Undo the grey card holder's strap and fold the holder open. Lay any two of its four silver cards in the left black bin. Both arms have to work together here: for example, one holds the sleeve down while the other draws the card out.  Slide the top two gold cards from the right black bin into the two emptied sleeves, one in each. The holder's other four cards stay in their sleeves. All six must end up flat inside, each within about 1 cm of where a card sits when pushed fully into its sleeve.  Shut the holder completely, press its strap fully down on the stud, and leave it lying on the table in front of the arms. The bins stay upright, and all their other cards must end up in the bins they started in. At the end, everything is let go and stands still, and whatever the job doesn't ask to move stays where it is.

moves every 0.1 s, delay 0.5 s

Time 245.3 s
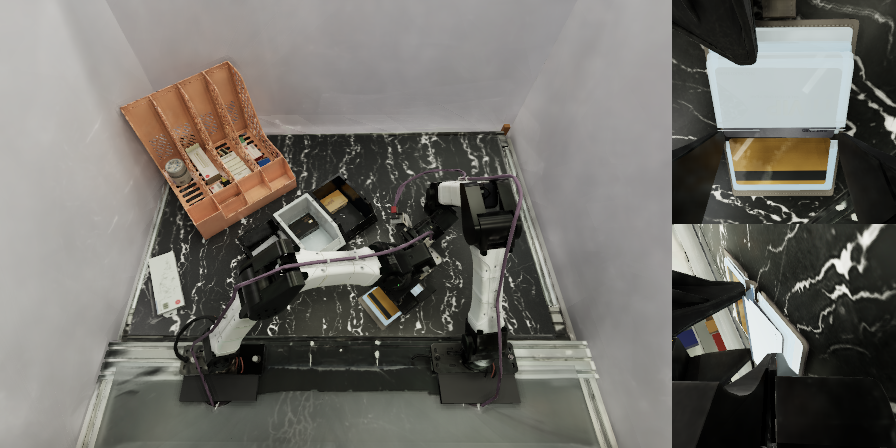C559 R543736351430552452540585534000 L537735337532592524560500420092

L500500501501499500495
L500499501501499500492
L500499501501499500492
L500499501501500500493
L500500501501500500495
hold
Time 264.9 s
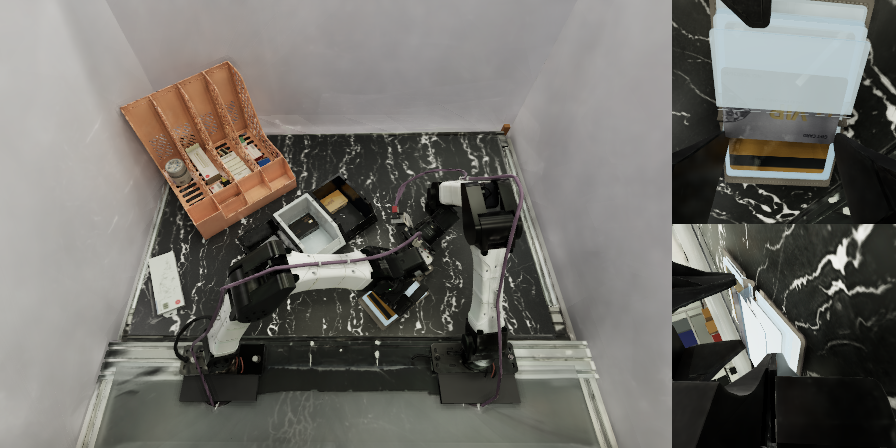C559 R544736351429552452540585534000 L533735334532591525567497426085

hold
hold
hold
hold
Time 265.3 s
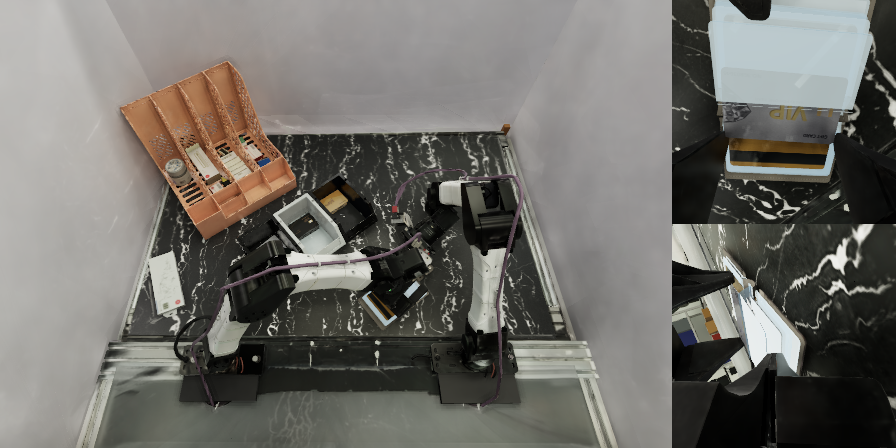C559 R544736351429552452540585534000 L533735334531592525567498426085

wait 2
L497500497
L492500494
L488500491
L485500489
L490500492
L492500493
L494500495
L493500494
L496500496
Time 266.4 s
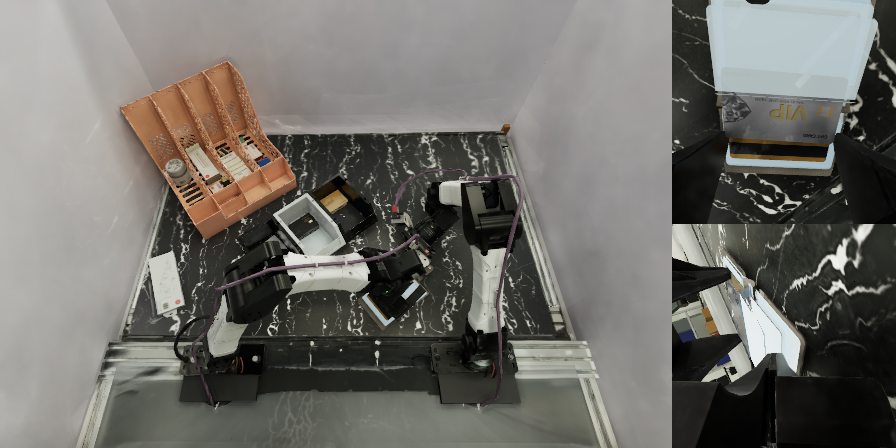C559 R544736351429552452540585534000 L529735332530592524567498425085

L495498495
L494495494
L496495494
L499497495
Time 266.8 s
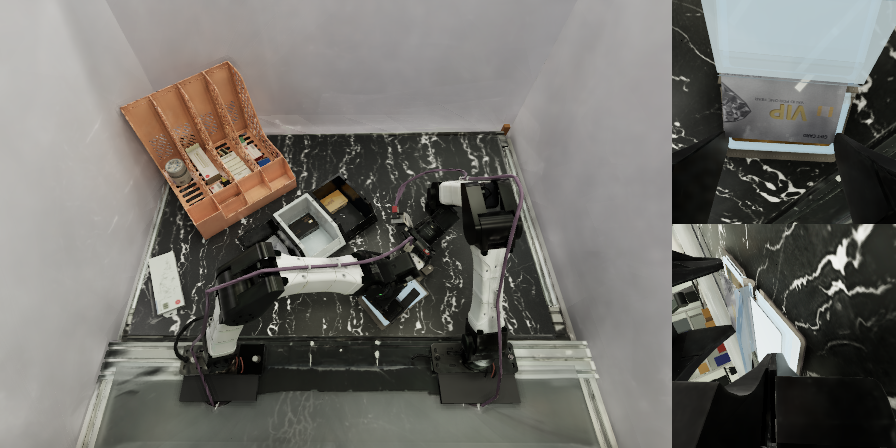C559 R544736351429552452540585534000 L526734330530592524567498426085

L501501496
L500505496
L500505497
L500505497
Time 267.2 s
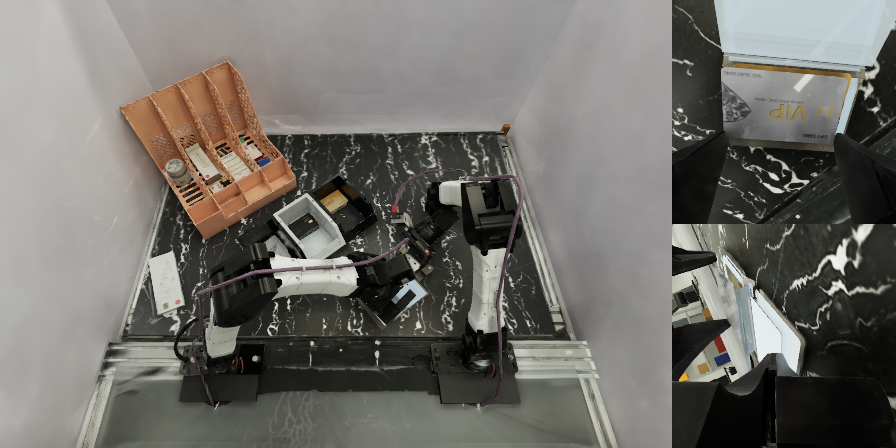C559 R544736351429552452540585534000 L524733329530592525567498426085

L501504497
L503502499
L503500500
L503500501
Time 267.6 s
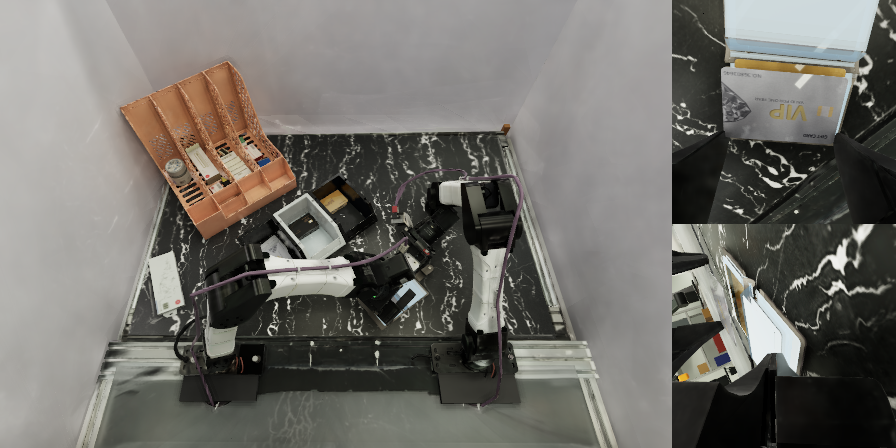C559 R544736351429552452540585534000 L524732329531592525567498426085

hold
hold
hold
hold
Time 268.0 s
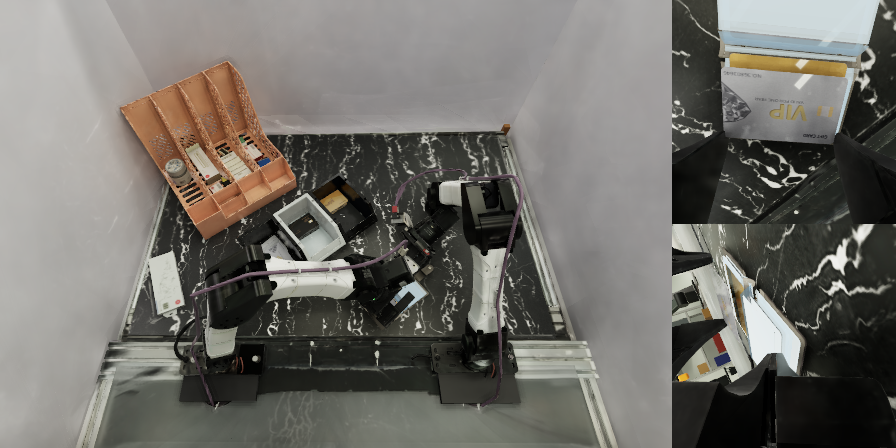C559 R544736351429552452540585534000 L524733328531592525567497426085

hold
L492482503
L485464507
L471452513500500502500
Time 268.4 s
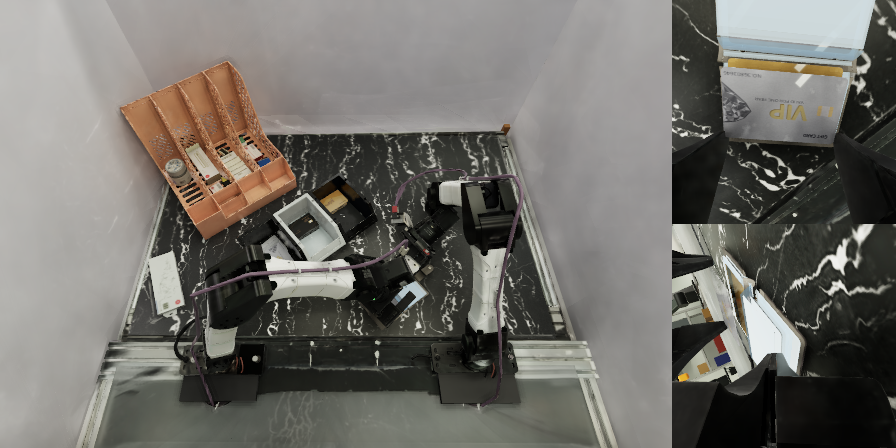C559 R544736351429552452540585534000 L524733328532591525567497426085

L461445519499501502500
L456453522499502503500
L454466519498504505500
L459478513497506506500
L458485510496507506500
L456488511495507506500
L457489510495506506500
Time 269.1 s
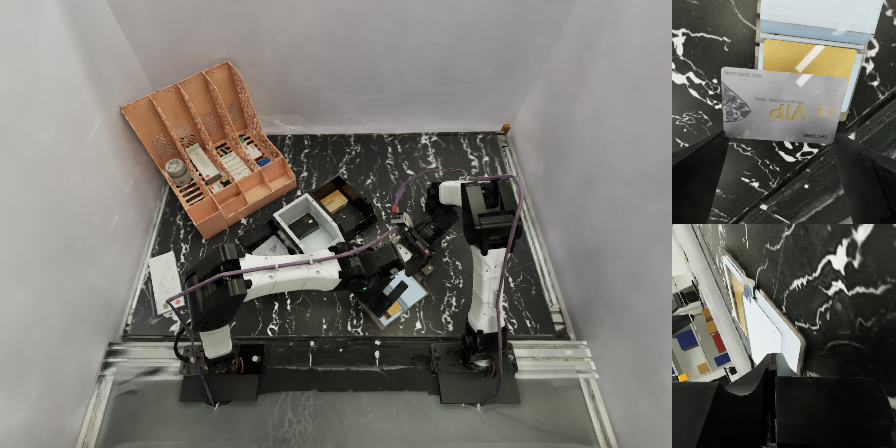C559 R544736351429552452540585534000 L516719334532591528570498428085

L455492510495506506500
L454495509495507506500
L455497507495507506500
L454497508495507505500
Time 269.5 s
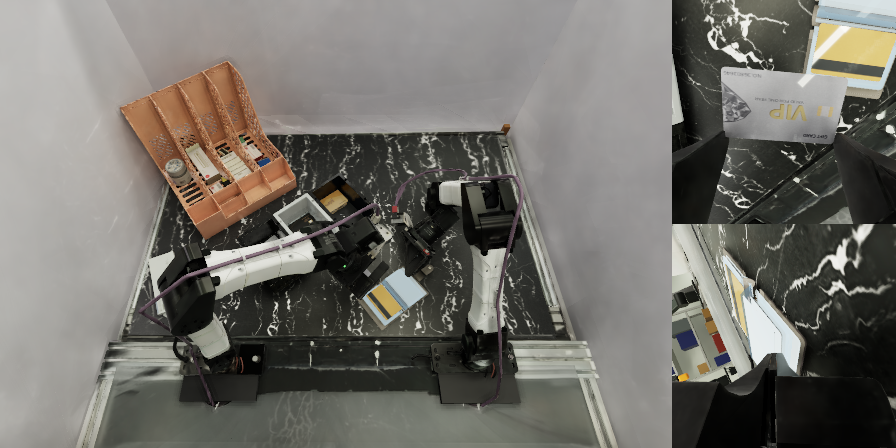C559 R544736351429552452540585534000 L505712340530592527570499428085

L455497508495507505500
L458499507494507504500
L457501508494508505500
L457503508494508504500
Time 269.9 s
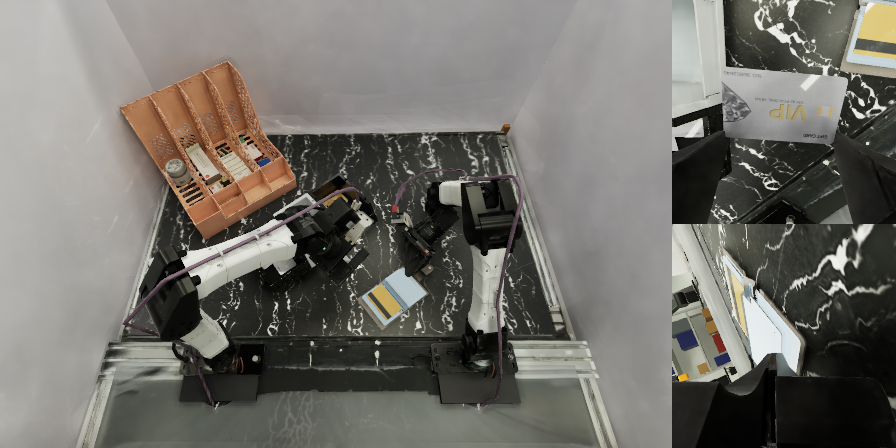C559 R544736351429552452540585534000 L492709346526593526570500429085

L459504506494508504500
L459506507494508503500
L460507507495508501500
L463508506495508500500
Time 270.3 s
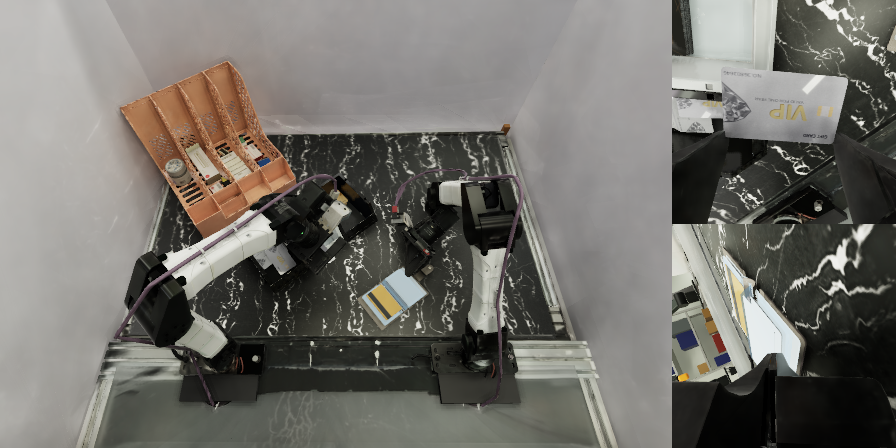C559 R544736351429552452540585534000 L479707352524594526570502429085

L465516505495508500500
L470523505496508499500
L476525504496508499500
L488528504498507498500
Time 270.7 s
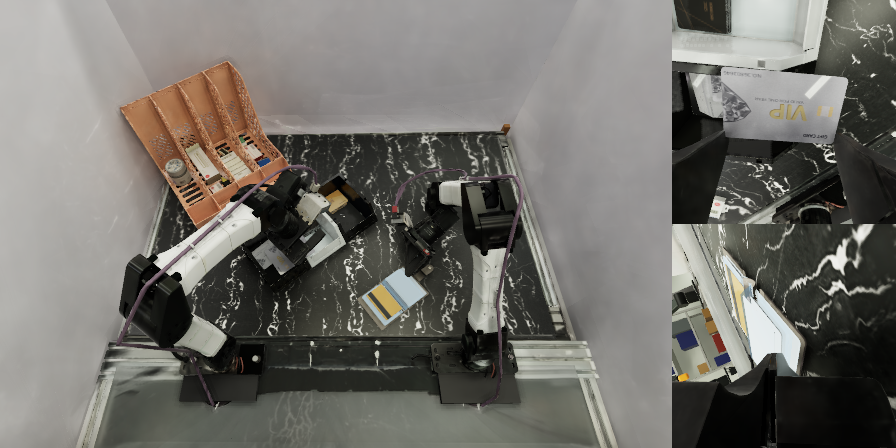C559 R544736351429552452540585534000 L466708358521595524569503428085

L499529504499507497500
L505533502499507496500
L506533502499505496500
L506528503499504496500
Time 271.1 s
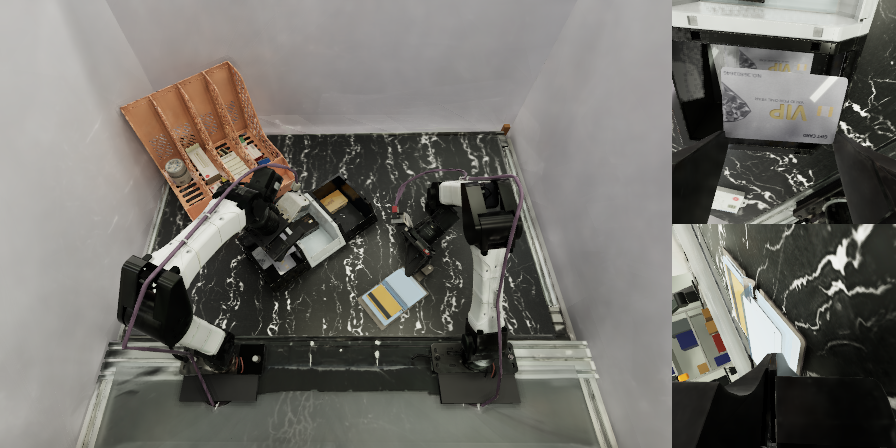C559 R544736351429552452540585534000 L454714360518596520569502428085

L506523504499503497500
L506519504499503497500
L505518502498503497500
L504517500498503497500
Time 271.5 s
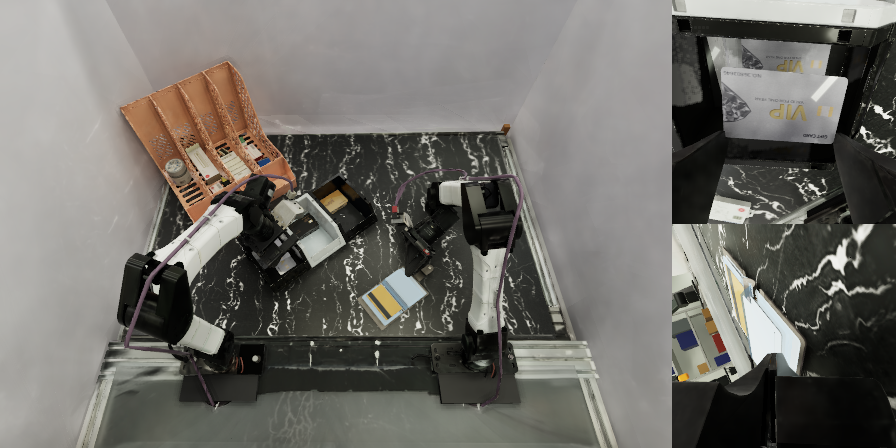C559 R544736351429552452540585534000 L452722360519596520567502426085

L504517499497503497500
L504514499497503497500
L504514499497503498500
L504514498497503498500
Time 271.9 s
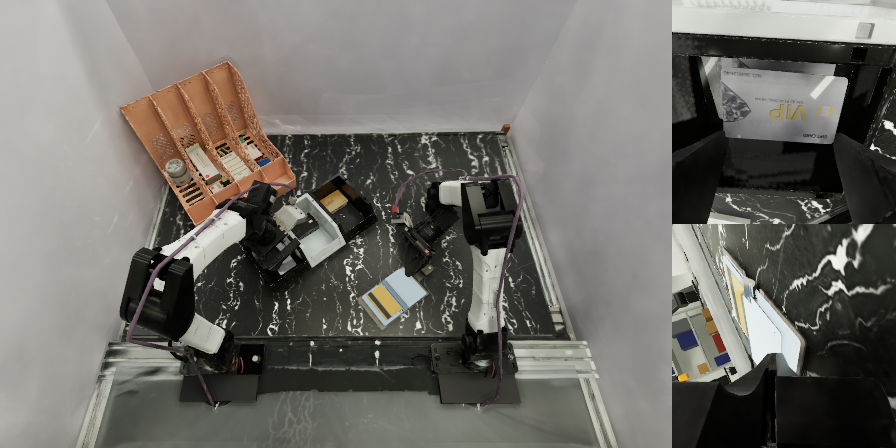C559 R544736351429552452540585534000 L453727361520596521567503426085

L503513497496503498500
L503511496496503498500
L503509497496503498500
L503508496496503498500
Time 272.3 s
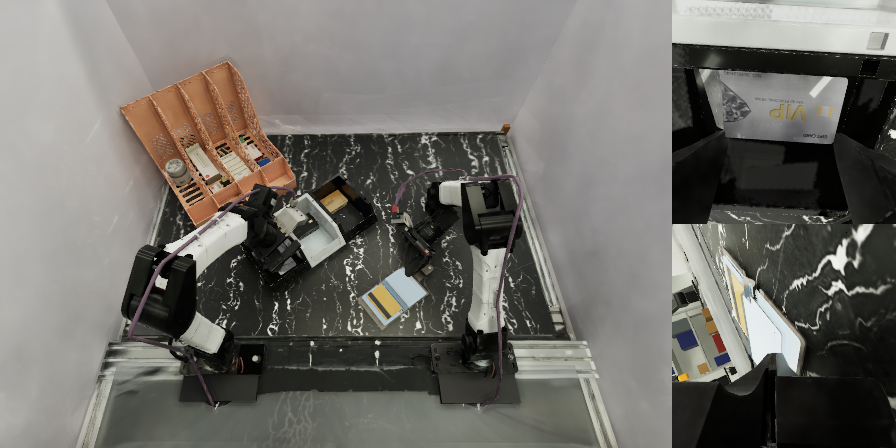C559 R544736351429552452540585534000 L453729362520595522567503426085

L503508496496503498500
L503508496496503498500
L502507496496503498500
L501504497498502498500
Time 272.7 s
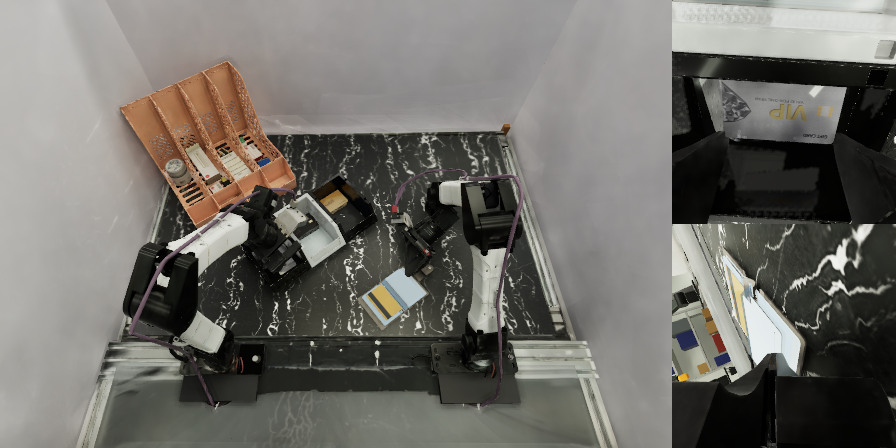C559 R544736351429552452540585534000 L453731362520595522567503426085

L501501498
hold
hold
hold
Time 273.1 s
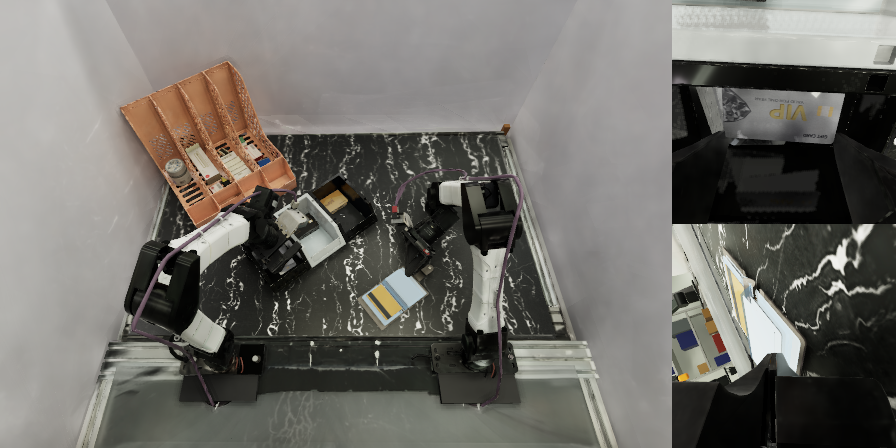C559 R544736351429552452540585534000 L454732361521596519565500424085

hold
hold
hold
hold
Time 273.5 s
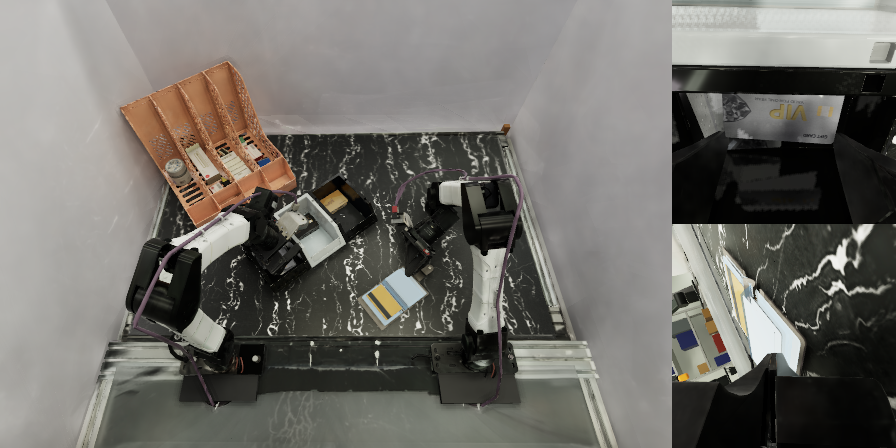C559 R544736351429552452540585534000 L454733361523596518565499424085

hold
hold
L500499501500500500514
L499499501500500500508
L499499501500500500507
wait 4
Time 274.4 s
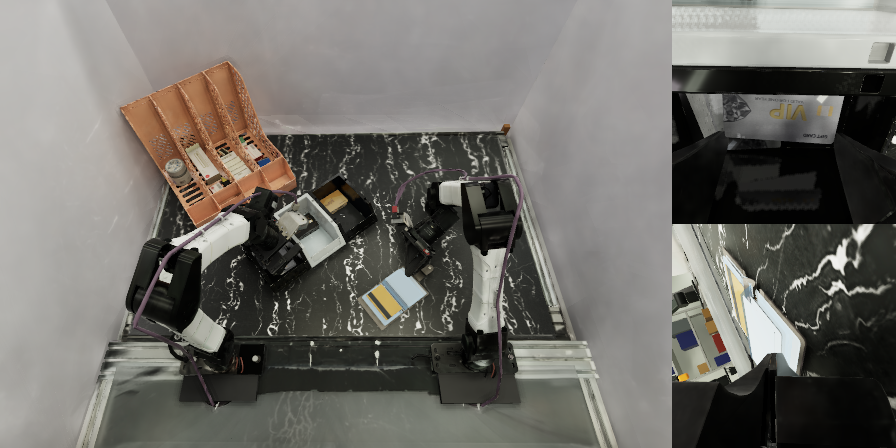C559 R544736351429552452540585534000 L454733361523596518565499424091

hold
L501484500
L501470500
L501456501
L501448500
L515450490
L529454479497500501500
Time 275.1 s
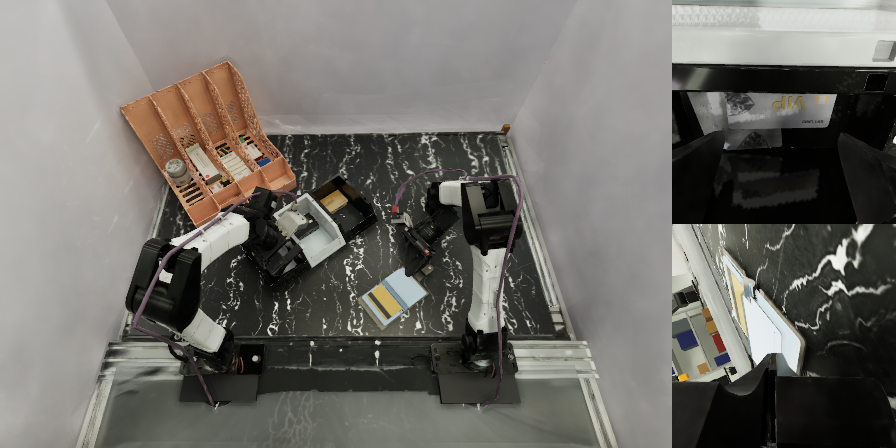C559 R544736351429552452540585534000 L453733361523596518565499424092

L540468473496500501460
L543478472497499501460
L538487476497496501460
L524491484498494502460
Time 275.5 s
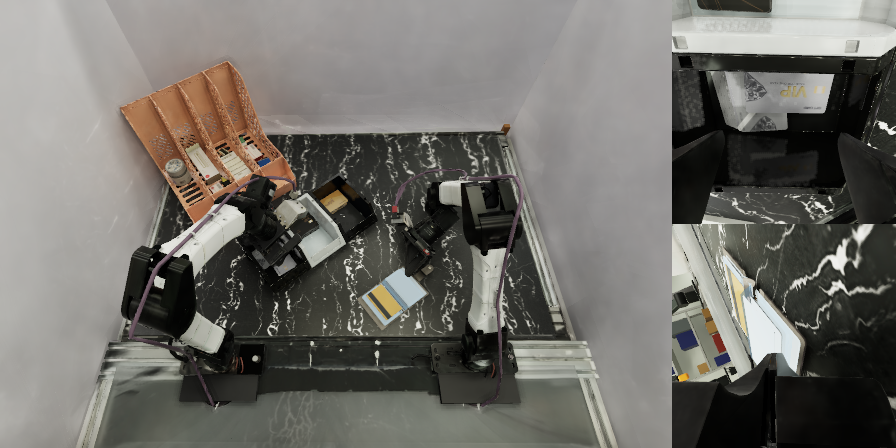C559 R544736351429552452540585534000 L455719364524595522565501424092

L526492488500494501460
L530495489500495501466
L538496486501495501487
L532498490501496501500
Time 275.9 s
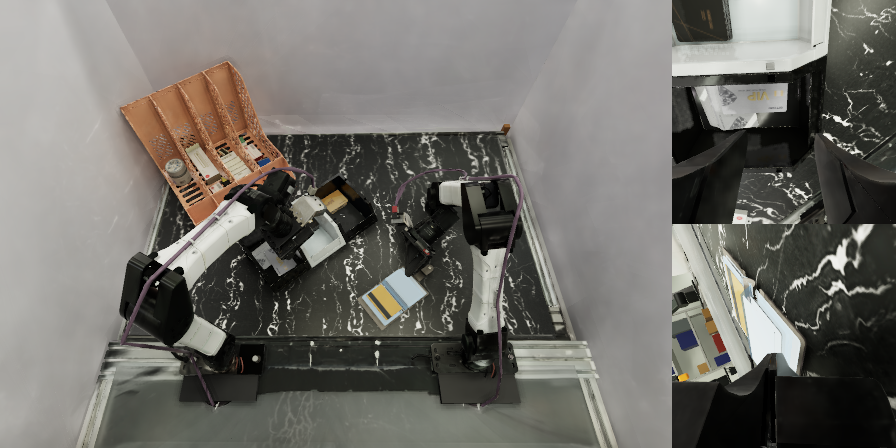C559 R544736351429552452540585534000 L470710356527595518559499419042

L532500492501495500500
L534501493501495500500
L542501493502495499500
L537501495503496499500
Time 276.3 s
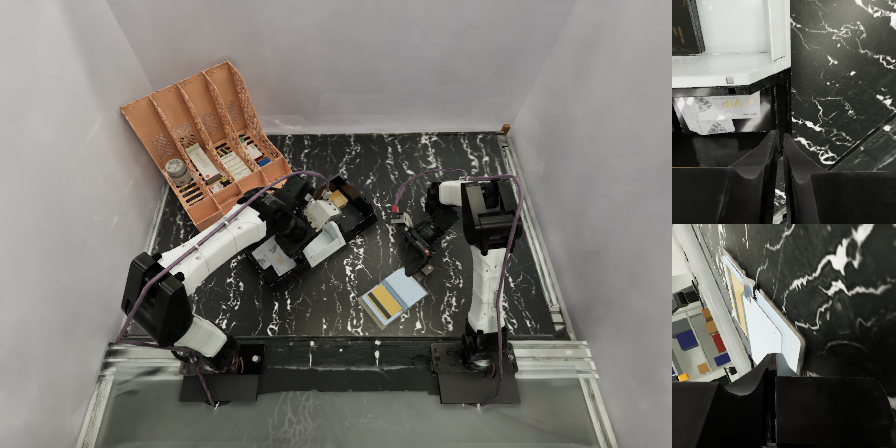C559 R544736351429552452540585534000 L479708352528594519559499419000

L537502496503495498500
L539502496504495498500
L547503494504495497500
L539503495504496498500
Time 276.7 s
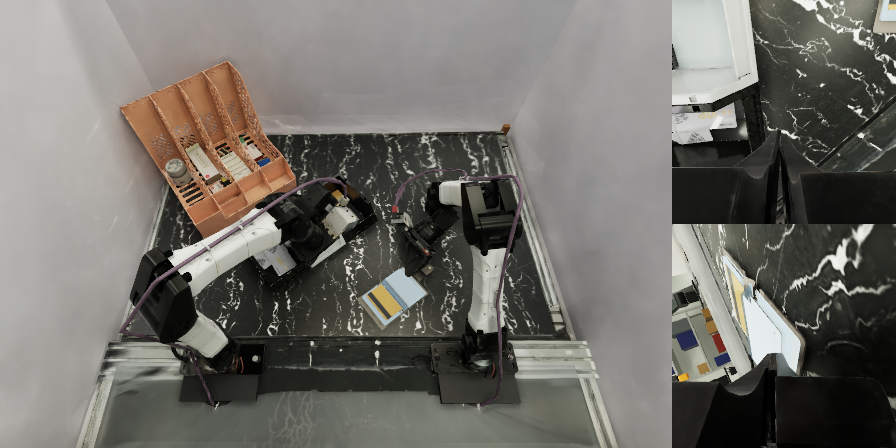C559 R544736351429552452540585534000 L490708346528594518558499418000

L539505495504496497500
L540505496504495497500
L547506495504496497500
L540505496504497497500
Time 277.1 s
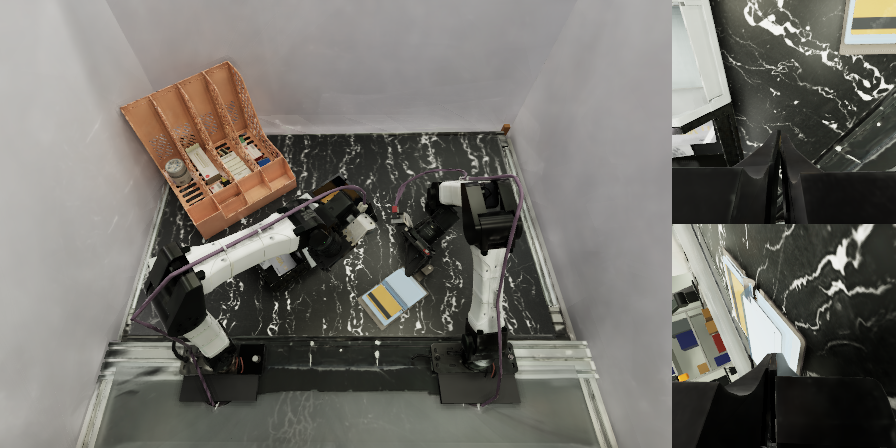C559 R544736351429552452540585534000 L499709343528594519558499418000

L539509495504496497500
L539511495504496497500
L546514494504496497500
L539512495504496497500
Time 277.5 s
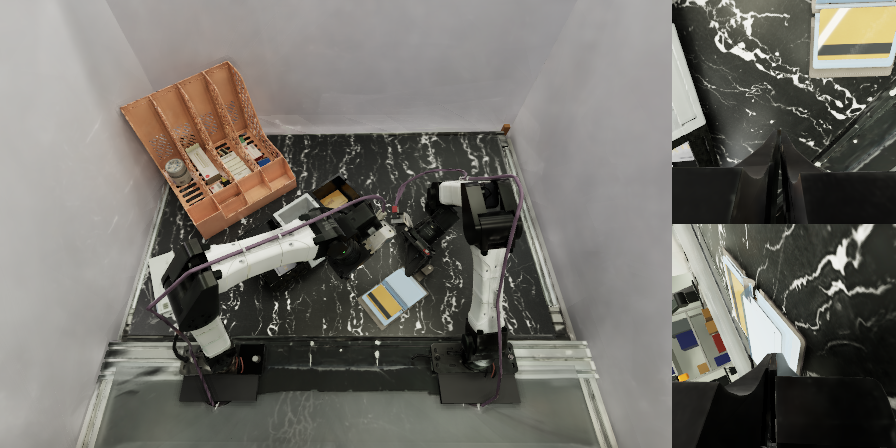C559 R544736351429552452540585534000 L509711340530593520557499418000

L533518496503496498500
L526519499503495498500
L527521501503495498500
L525521500503495498500
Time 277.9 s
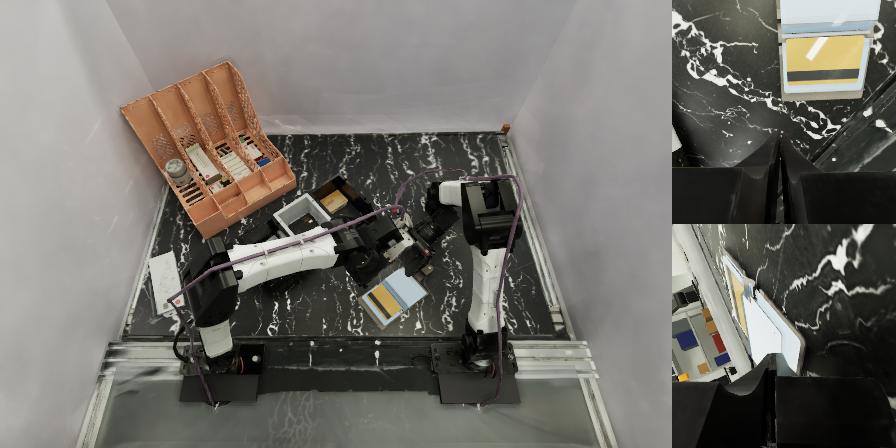C559 R544736351429552452540585534000 L519714337531593520556499417000

L524518499503496497500
L520511500504497497500
L516509503504497497500
L512510504504496498500
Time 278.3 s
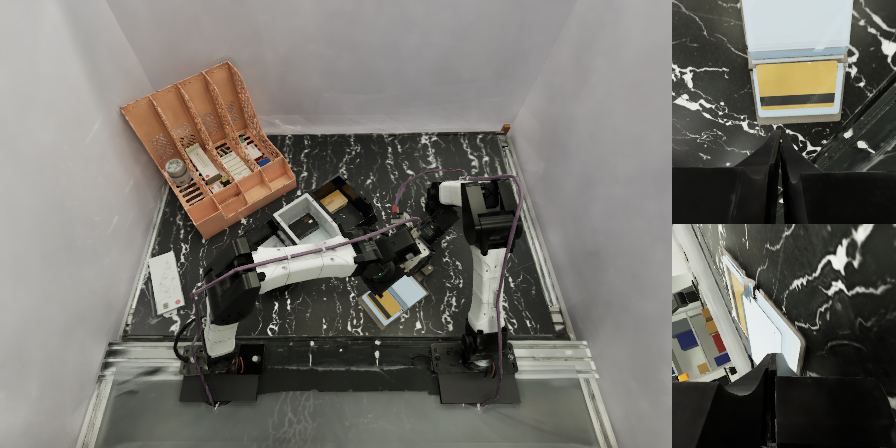C559 R544736351429552452540585534000 L527721334530593520556499417000

L509512503503496498500
L507514502502497499500
L505516501502497500500
L502520500502497501500
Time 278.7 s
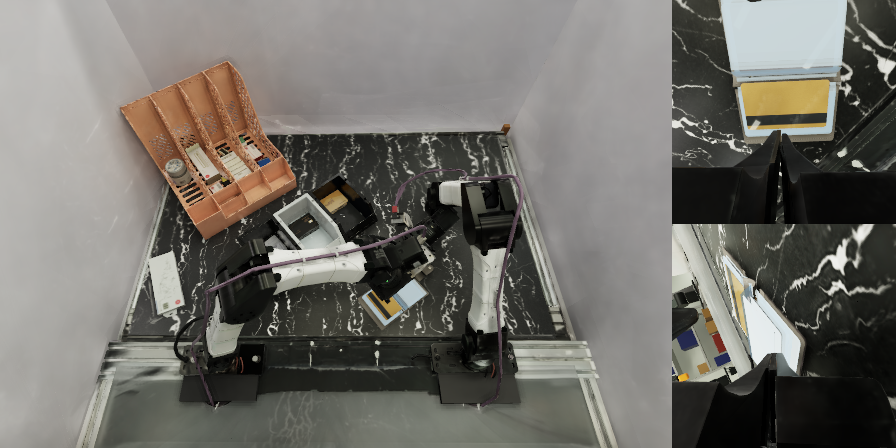C559 R544736351429552452540585534000 L530724333531593521556499417000

L501521499501497502500
L500518499501497502500
L501514500502497502500
L501512500502497501500
